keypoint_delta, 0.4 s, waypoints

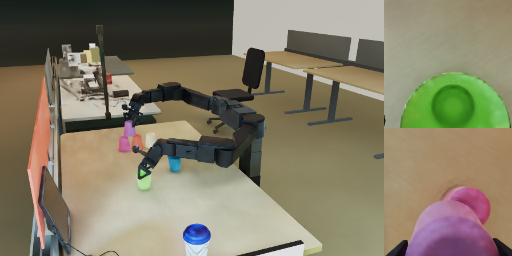R -381 713 2018, -31 86 -40, -80 0 60, 62. L -239 791 1532, -51 86 8, 18 1 98, 98. Base. Camera 878, 0 34 94, 100 0 0

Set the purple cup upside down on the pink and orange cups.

R500504499497500504505500498 L497505500502499505500499496 B500500500
